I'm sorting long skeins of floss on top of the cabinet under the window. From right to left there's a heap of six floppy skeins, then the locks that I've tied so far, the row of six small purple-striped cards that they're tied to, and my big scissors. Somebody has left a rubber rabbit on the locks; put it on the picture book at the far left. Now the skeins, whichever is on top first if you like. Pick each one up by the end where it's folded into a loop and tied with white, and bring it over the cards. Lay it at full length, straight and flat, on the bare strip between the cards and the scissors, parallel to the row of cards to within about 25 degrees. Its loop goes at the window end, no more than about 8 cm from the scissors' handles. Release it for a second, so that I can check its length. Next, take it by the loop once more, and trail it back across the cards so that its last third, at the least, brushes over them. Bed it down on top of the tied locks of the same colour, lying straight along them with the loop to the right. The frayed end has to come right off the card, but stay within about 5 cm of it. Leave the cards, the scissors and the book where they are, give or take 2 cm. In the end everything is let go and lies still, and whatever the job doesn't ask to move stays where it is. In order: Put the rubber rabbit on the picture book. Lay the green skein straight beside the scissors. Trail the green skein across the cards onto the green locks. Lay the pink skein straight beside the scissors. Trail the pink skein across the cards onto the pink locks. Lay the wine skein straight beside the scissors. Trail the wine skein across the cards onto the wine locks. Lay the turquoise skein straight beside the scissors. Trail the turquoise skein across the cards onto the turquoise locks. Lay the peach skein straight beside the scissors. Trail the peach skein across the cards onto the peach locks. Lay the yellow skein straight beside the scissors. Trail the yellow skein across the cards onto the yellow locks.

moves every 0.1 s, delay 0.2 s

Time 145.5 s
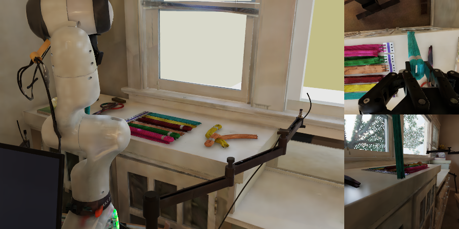C518 R416572594500600499416501555030e435507477

R534551559
R535553561
R534552563
R533551565
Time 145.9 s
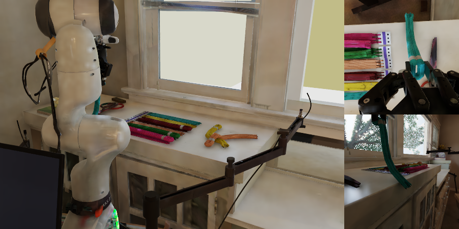C518 R423587605499600499415499553030e437509486

R533550567
R534551568
R534551568
R534551568
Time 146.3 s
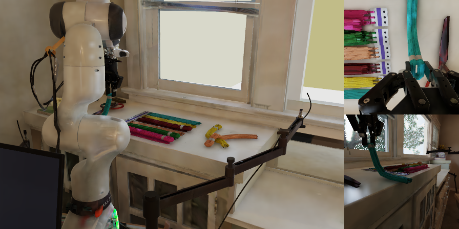C518 R432603619499600499415500553030e441513501

R534551568
R530544562
R527538556
R522527547
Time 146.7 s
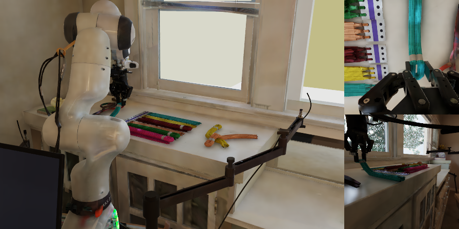C518 R441618633499600499415500553030e445522516

R519519540
R514511531
R511506523
R510503517501499498514
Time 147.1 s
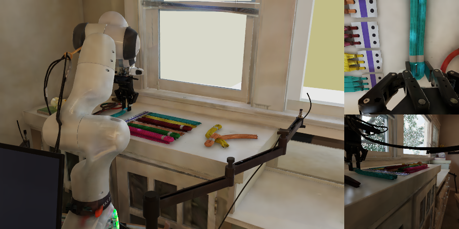C518 R445626642498600499415499553030e447530526

R509502513501499498512
R508502511500499498512
R506502509500499499506
R504502506
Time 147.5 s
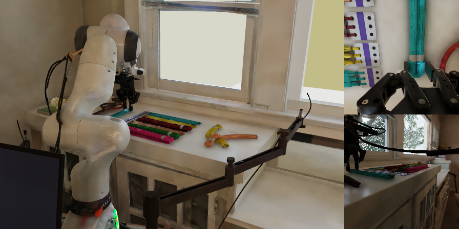C518 R447627645499600500415499552039e448532528

R502502502
hold
R500499498
R500498498
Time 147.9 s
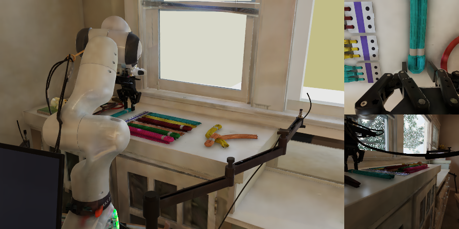C518 R448628648500600500414500552042e448534530

R499498498
R499499498
R499499498
R500499498
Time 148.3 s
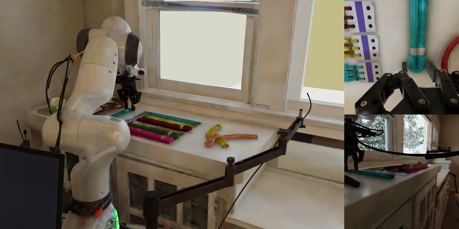C518 R448627648500600500414500552042e448534530

R500499498
R500500498
R500500498
R500500498
R500500498
R500500498
R500500498
R500500498
R500500498
R500499498
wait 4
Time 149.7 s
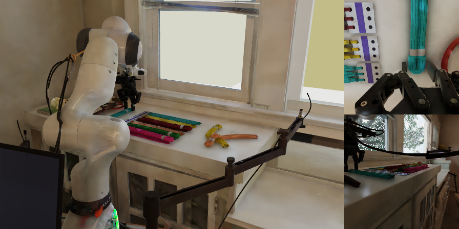C518 R448628647500600500414500552042e448534530

hold
hold
hold
hold
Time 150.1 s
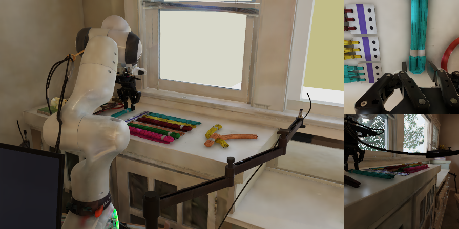C518 R448627647500600500414500552042e448534529

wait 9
R498502499
R496502497
R494503495
R493503494501501500500
R495502495
R496500496
R498499498501502500460
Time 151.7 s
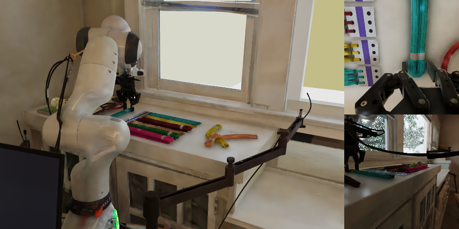C518 R447628646500600499414500551042e448533529

R498499499501502500460
R498499500501502500460
R498500500501502500469
R498500500500502500469
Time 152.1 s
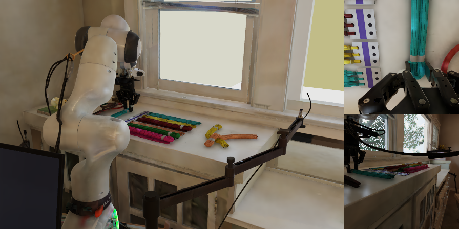C518 R446628645500600500414500551030e448532528

R499500499500501500469
hold
hold
hold
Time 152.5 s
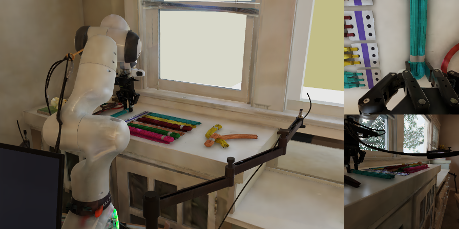C518 R446628645500600500415500552030e448532528

hold
R499488501500501500490
R499476501
R500458502501513500490
R501444503501525500490
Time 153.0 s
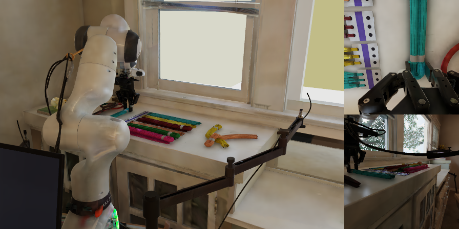C518 R446627645500600500415500553030e448532527

R502439504501537501490
R503440504501543502490
R504444505501547503490
R504448506501549504490
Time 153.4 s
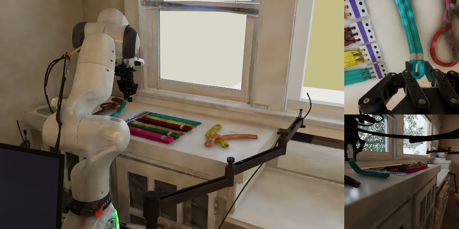C518 R447613647501600505431497572030e447528524

R504449507500549504490
R503449507500549505490
R502449508501549505490
R502449509501549506490
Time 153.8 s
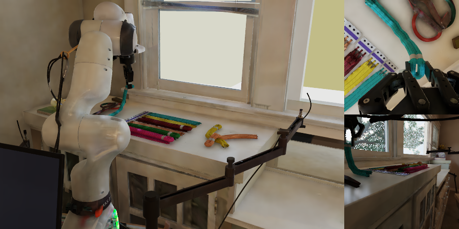C518 R449596648502600508475493596030e445526522

R501452508501547506490
R501455508501544506490
R500465508500536505490
R499475509500528505490
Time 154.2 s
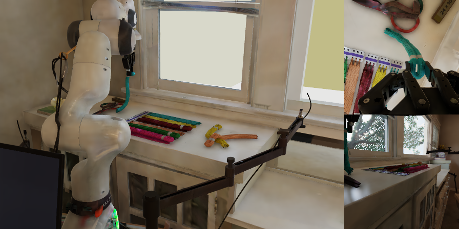C518 R450580650502599512524488596030e444526522

R498489509499517504490
R497499508498509503490
R497504507497504502490
R497505506497501502490
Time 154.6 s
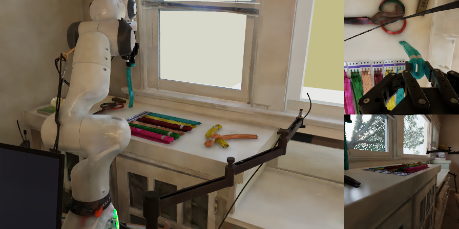C518 R451571650502599514550487585030e444527523

R496505505497500502490
R497504504497500502490
R497501505
R499496506
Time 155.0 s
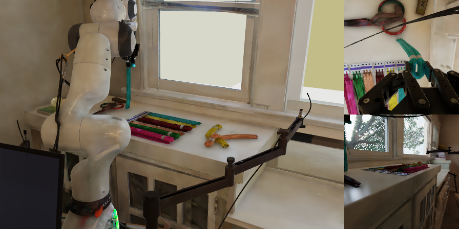C518 R451572651501599512553489584030e444529525

R499491505
R500489503
R501491501
R501495499
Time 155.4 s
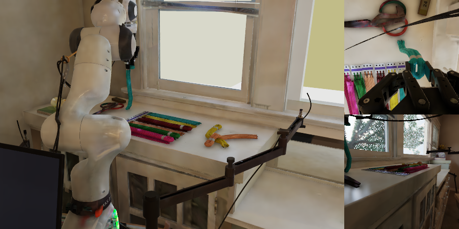C518 R450574652500600510553491584030e444532528

hold
R501502498
R501502498
R501502498
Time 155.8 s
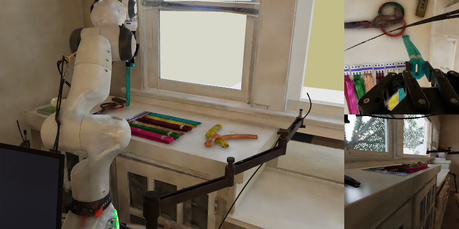C518 R450572652500599511553490584030e444532529

R500502498
R500502498
R500502498
hold
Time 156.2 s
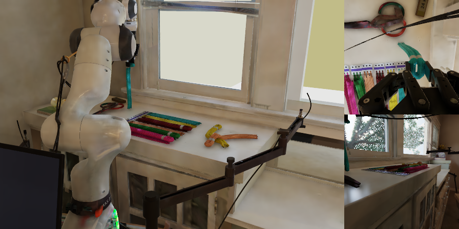C518 R450572652500599511553490584030e444532529

hold
R500498500
R500497500
R500497500
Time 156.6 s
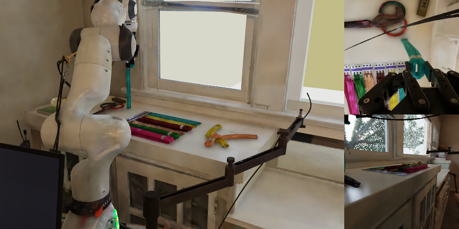C518 R450573652500599510553491584030e444532528

R500498500
hold
hold
hold
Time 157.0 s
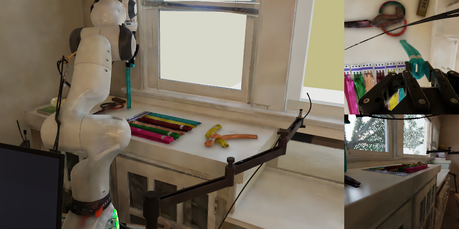C518 R450572652500599511553491585030e444532528

hold
hold
R511503495498500500490
R521506488496500500490
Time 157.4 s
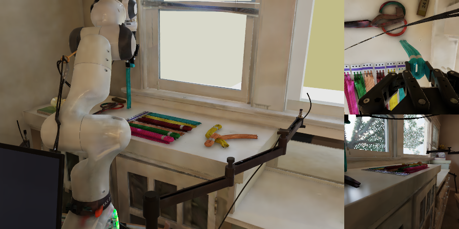C518 R450572652500599511553491585030e444532528

R531513481494500500490
R536518475493500500490
R537521472492500500490
R533526472494500501490
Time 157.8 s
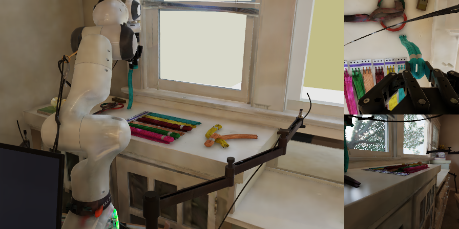C518 R456574650501600508553492585030e445531527

R530529474496500501490
R527532476
R518524481
R518524480
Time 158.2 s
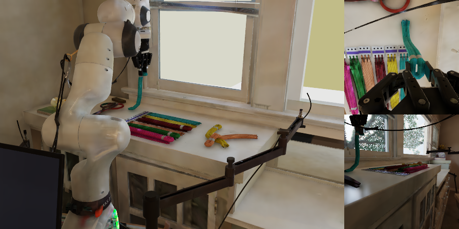C518 R467583643500600503553497585030e448528524

R519525480
R523529479499500500490
R518522483
R519523484
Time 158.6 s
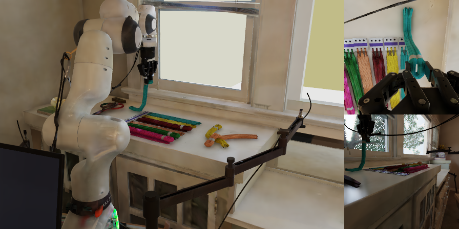C518 R474591638500600502553498585030e450525519

R520524484
R523528483
R518521486
R519522485
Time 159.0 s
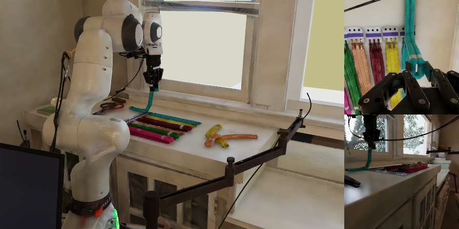C518 R481599633501600500553499585030e451523516

R521522485
R525525483
R519518487
R522517486
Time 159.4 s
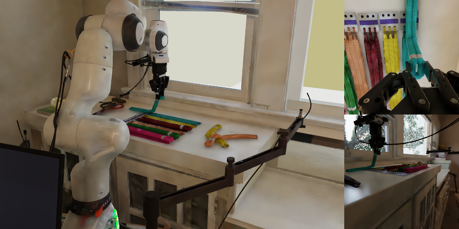C518 R488608628501600500553499585030e453522514

R525515485
R530516483500499501490
R523511487
R526509486
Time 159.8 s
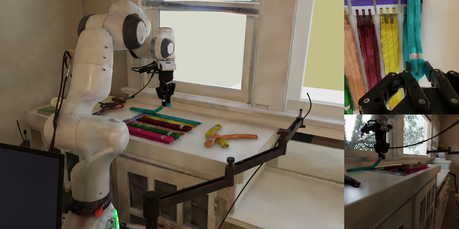C518 R496615623500600500553500585030e455521513

R528508485
R533509483
R526506487
R527505486
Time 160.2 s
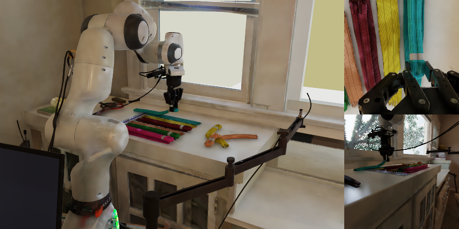C518 R505619617500600499553501585030e457521512

R529505485
R533505483
R526503488
R525503489
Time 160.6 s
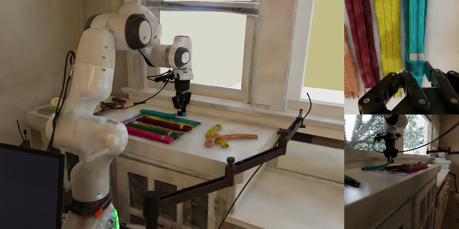C518 R514622611500600499553501585030e459520510

R521503492
R520503493
R518503494
R515501497
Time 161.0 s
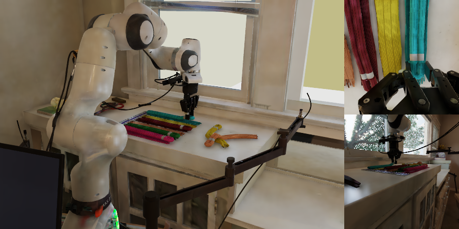C518 R522624605499600499553501585030e461520509

R512501500
R510501501
R510501502
R510501502
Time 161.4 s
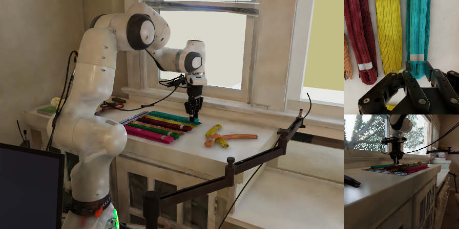C518 R527625602499600500553501585030e463520508

R510501502
R511502502
R509501504
R506501506
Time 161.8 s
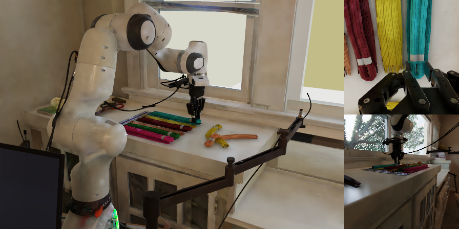C518 R529626601499600500553501585030e463520508

R504500507
R503500508501499499514
R503500508501499499511
R503500508500499499511
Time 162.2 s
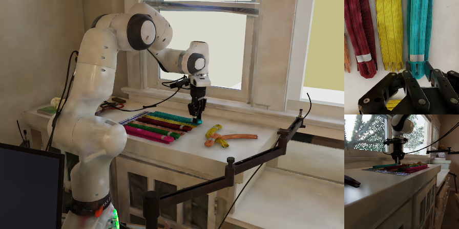C518 R530626600499600500553500585030e463520508

R502500507500499500505
R502500506
R502500506
R502501506
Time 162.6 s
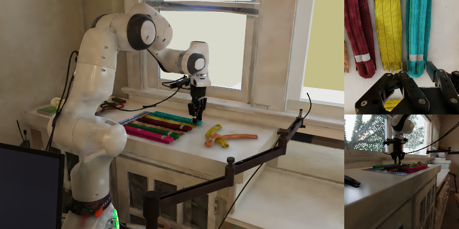C518 R530626600500600500553500585041e463521508

R501501505
R500501503
hold
hold
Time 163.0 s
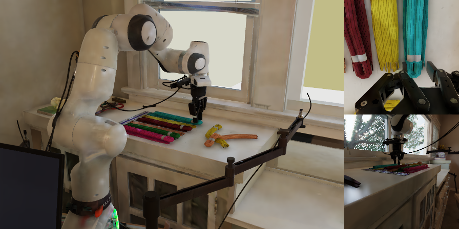C518 R531626602500600501552499585041e464521509

R499499498
R499499497
R499498497
R499499497
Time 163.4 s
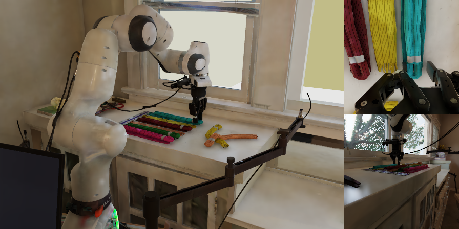C518 R531627603500600501552499585041e464522509

R499499497
R499499498
R500499498
R500499498
R500499498
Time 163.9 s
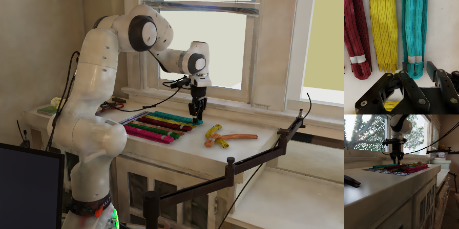C518 R531626602500600500552500585041e464522509

R500498498
R500498499
R500499499
R500499499
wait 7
R499488499500501500500
R499477499500503500500
R500457491500510500500
R502442484500518499500
R504450464500531499500
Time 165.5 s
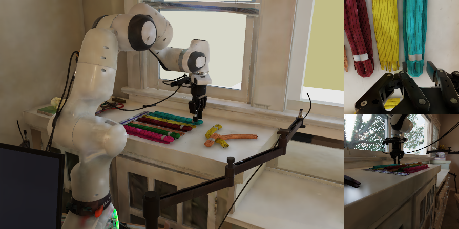C518 R531623601499600500553500585041e463520508

R506464447500540499500
R506485433499547499500
R504500425499550499500
R502508422499551499500
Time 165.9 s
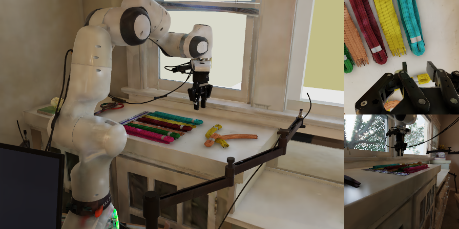C518 R533608592499600501576500565041e460516500

R502509423500551498500
R503508425501550497500
R504507426501550496500
R504506430501548495500
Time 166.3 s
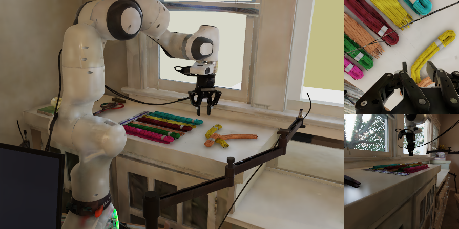C518 R534609567496600499599504512041e455510486

R505505435501546495500
R504504449501537495500
R504503461501530495500
R503502479501519495500
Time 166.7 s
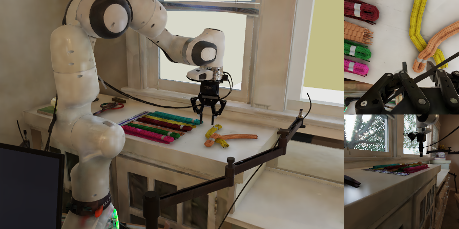C518 R535611546496600499594504466041e450508475

R504502491501510495500
R505502499501505495500
R507502501501503495500
R508501502501502495500
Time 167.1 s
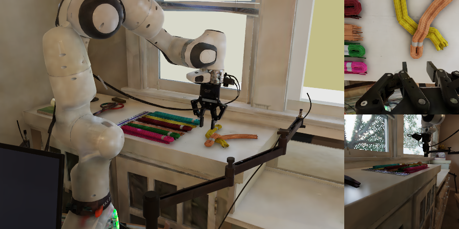C518 R534611540495600499588504454041e447507471

R508501502501501495500
R506500501501501496500
R503500501
hold
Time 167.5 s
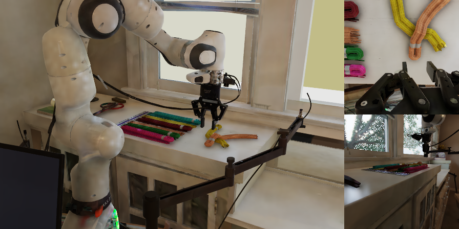C518 R536611540499600500588501452041e447507470

hold
hold
hold
hold
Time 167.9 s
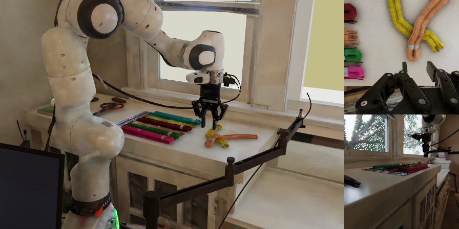C518 R536611540500600500587500452041e447507470

hold
R502512503
R504523505
R505523505
R506527505
R506527506
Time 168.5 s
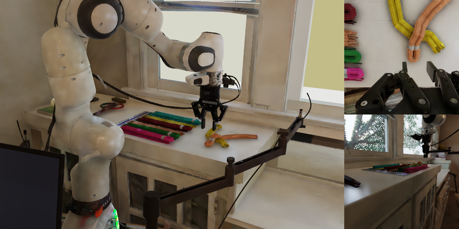C518 R536613541501600501588500452041e447507470

R506526506
R505524506
R505519505
R504516505
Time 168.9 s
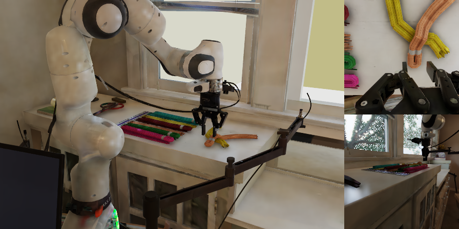C518 R537621541501600500588499452041e449508473

R503514504
R503514504
R502515504
R502515504
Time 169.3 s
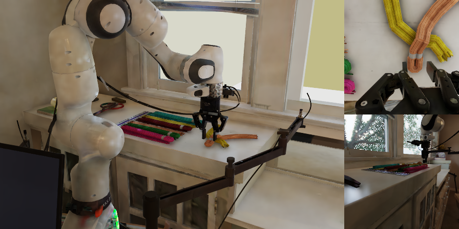C518 R538624541502600499588498452041e451508475

R502514504
R503510504
R503508504
R503506504
